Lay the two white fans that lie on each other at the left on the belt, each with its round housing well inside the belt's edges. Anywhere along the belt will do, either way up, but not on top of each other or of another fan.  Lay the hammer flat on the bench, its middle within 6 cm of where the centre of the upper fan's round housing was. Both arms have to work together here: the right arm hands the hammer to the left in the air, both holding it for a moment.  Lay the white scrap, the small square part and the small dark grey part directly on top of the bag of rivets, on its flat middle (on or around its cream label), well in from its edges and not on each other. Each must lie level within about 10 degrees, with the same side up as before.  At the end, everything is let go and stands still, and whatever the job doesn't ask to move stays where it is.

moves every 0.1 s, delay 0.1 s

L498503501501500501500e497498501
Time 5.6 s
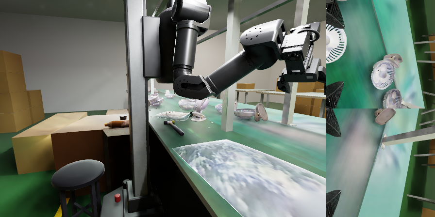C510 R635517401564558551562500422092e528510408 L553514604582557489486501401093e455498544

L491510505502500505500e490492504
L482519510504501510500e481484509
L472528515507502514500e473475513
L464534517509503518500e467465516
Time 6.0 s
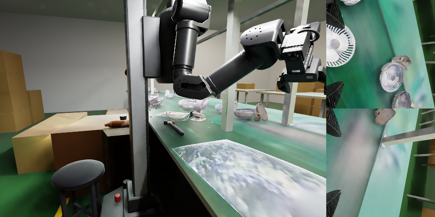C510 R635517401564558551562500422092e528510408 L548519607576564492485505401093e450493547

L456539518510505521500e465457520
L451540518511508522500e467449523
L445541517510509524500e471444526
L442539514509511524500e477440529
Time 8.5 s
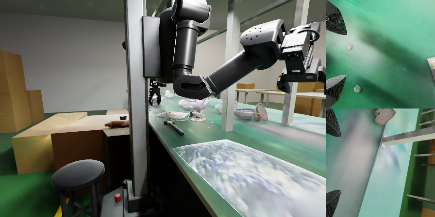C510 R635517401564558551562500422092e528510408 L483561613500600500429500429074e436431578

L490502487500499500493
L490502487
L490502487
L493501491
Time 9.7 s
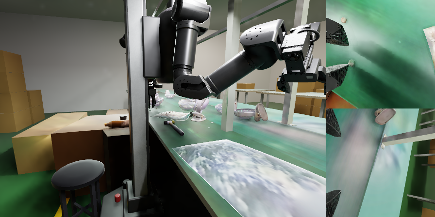C510 R635517401564558551562500422092e528510408 L474563601500600500429501429033e433428571

L496501494
L496501495
L497501496
L498502497
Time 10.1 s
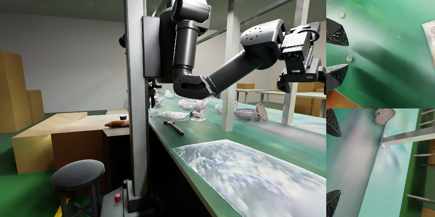C510 R635517401564558551562500422092e528510408 L473564599501600500429500429033e432427570

L498503499
L499504500
L500504500
L500504500
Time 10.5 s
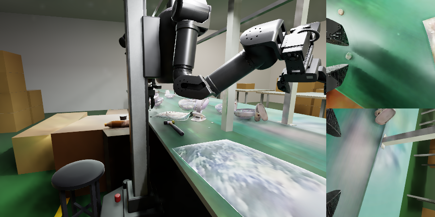C510 R635517401564558551562500422092e528510408 L472565598500600500430500429033e432428570

L500504500
L500504500
L500504500
L500504500
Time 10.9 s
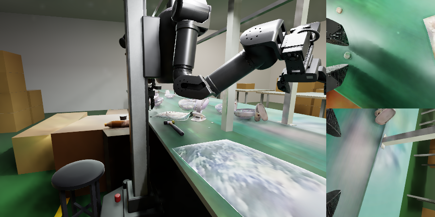C510 R635517401564558551562500422092e528510408 L472566597500600500430500429033e432429571

L500504500
L500504500
L500503501
L500502501
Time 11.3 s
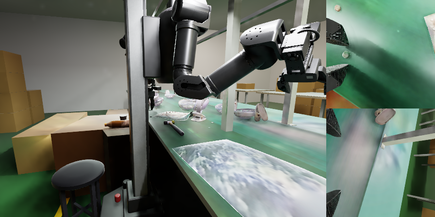C510 R635517401564558551562500422092e528510408 L472567597500600500430500429033e432430571

L500502501
L500502501
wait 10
L500500501
L500499501
L500499501500499500466
L500499501500499500466
L499500500500500501476
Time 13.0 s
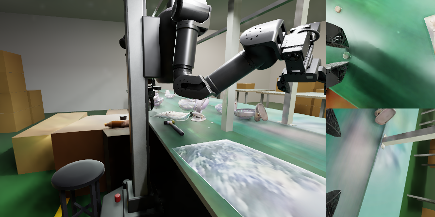C510 R635517401564558551562500422092e528510408 L472567598501600500430501429019e432430571

L499500500500500501487
L501500499499500500487
L501500499500500500487
hold
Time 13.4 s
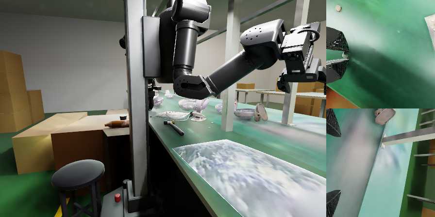C510 R635517401564558551562500422092e528510408 L472567597500600500430500429013e433430571

hold
L500494501
L500488501
L499485501
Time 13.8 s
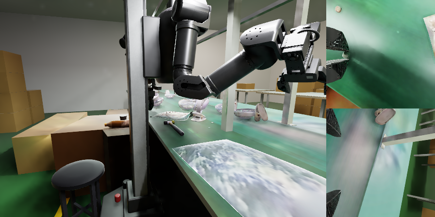C510 R635517401564558551562500422092e528510408 L472566597500600500430500429013e432429571

L499490500
L500489501
L500486500
L499486501
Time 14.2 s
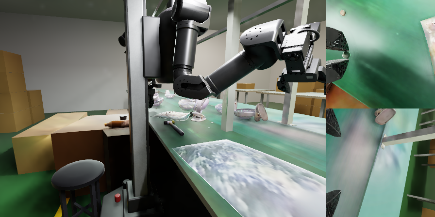C510 R635517401564558551562500422092e528510408 L472561597500600500430500429013e432425569

L499492501
L499497501
hold
hold
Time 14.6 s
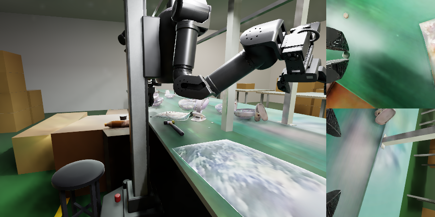C510 R635517401564558551562500422092e528510408 L472559597500600500430500429013e432423568

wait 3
L506500499499503499490e502500503
L524499495498513498490e506501513
L546498489496526496490e513503526
L565496477494539495490e521506537
L571495463493549495490e529509544
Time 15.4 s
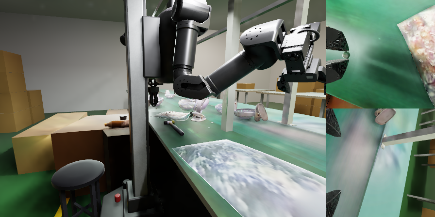C510 R635517401564558551562500422092e528510408 L484558594503600495414500450013e436424574

L569493448491557495490e537512548
L558492439491563496490e545515549
L545492437494566496490e552519547
L532493440496568496490e557522542
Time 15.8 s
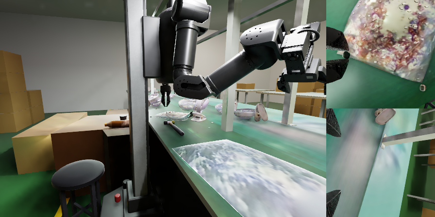C510 R635517401564558551562500422092e528510408 L509555572498598483405504531013e451429592

L522494449499567495490e559524536
L520496462502563493490e559525528
L520498472504557493490e557526520
L523499480505550492490e551525514
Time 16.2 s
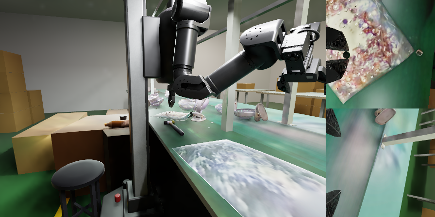C510 R635517401564558551562500422092e528510408 L517553555491599490470507595013e473438606

L524499485504540491490e542521508
L521498489503529492490e530516503
L514499493502517495490e519510501
L508499496501507497490e509504501
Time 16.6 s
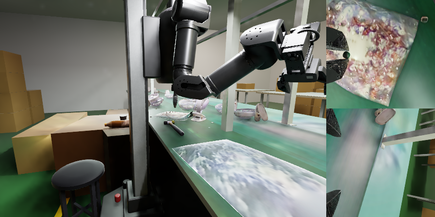C510 R635517401564558551562500422092e528510408 L525553550498600499521501598013e488446609

L503500499
hold
hold
hold
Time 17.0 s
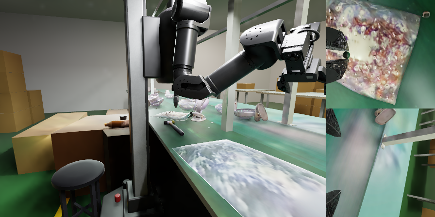C510 R635517401564558551562500422092e528510408 L526553550500600500525500597013e490447609

hold
L501506499
L501512499
L498515500
L497513500
L497513500
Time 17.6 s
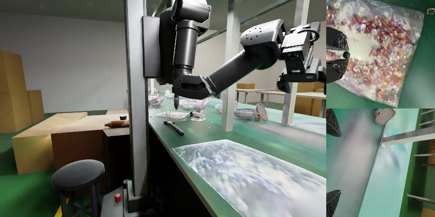C510 R635517401564558551562500422092e528510408 L527556549501600500525500597013e492448609

L498514499
L498513499
L498510500
L498506500500500501514
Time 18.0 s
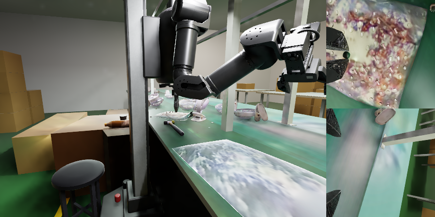C510 R635517401564558551562500422092e528510408 L527562549501600500525500597013e494451609

L498503500500500501512
L498501500500500500510
hold
L498500500
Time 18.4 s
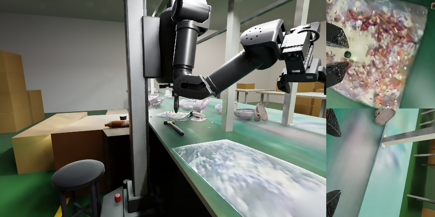C510 R635517401564558551562500422092e528510408 L527563549501600500525500597023e494451609

hold
hold
L499494500
L499488500
L503485501
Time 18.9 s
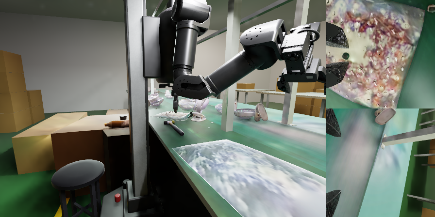C510 R635517401564558551562500422092e528510408 L525561549499600500525500597024e494451609

L504487501
L504487501500500499506
L503485501500500499506
L504484502
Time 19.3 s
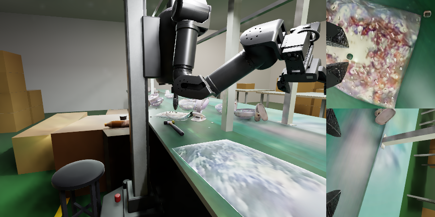C510 R635517401564558551562500422092e528510408 L525556549499600499525501597026e491448609

L504490501
L504496501
L503499501
L503499501
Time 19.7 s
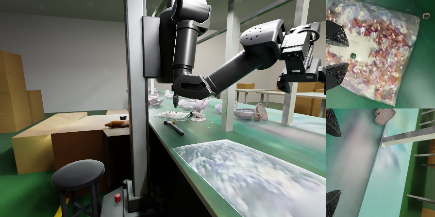C510 R635517401564558551562500422092e528510408 L525553549500600499525501597029e490447609

L503499501
hold
hold
hold
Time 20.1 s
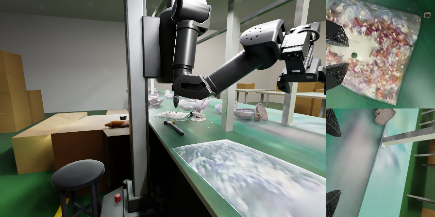C510 R635517401564558551562500422092e528510408 L526553549500600500525500597029e490447609

hold
L495502503500498502500e499499500
L479506511500493508500e492496499
L457512520498486516500e482492498
L437514524496479522500e472488496
L423512522494470526500e463487493
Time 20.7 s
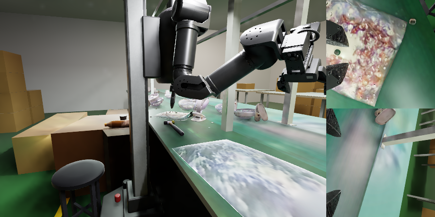C510 R635517401564558551562500422092e528510408 L518555552489599497516504599029e487445609

L415506512491462528500e455487488
L417500498488454527500e449489482
L428494482485447524500e445491476
L445492470484441521500e443495469
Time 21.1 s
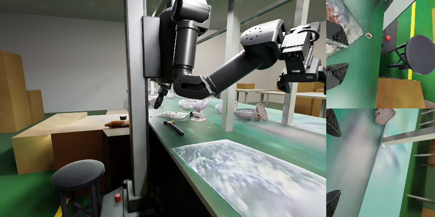C510 R635517401564558551562500422092e528510408 L483556554461584462451516586029e467440603

L465492464483437517500e444501463
L483495465483435512500e447506457
L496500472485435509500e451510453
L503505482488438507500e457514450
